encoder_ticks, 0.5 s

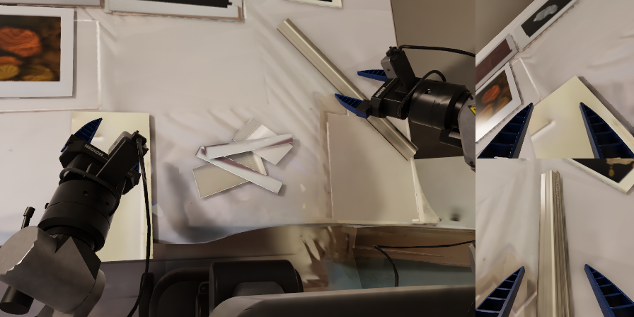R joints -18 -37 1 -96 118 -65 53, 472 -223 16, 52 47 -71, 68 -73 0, 84. L joints 36 61 -2 -142 -179 -32 -109, 329 295 69, 81 -15 -56, -43 -80 -42, 66. Camera 146 192 703, 21 -19 -96, -4 -98 18
1848,1622,2059,954,3391,1309,2655,84,2461,2748,2025,434,15,1679,813,66

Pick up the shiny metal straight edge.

1850,1626,2062,961,3392,1315,2647,84,2816,2428,2079,531,19,2269,1522,65
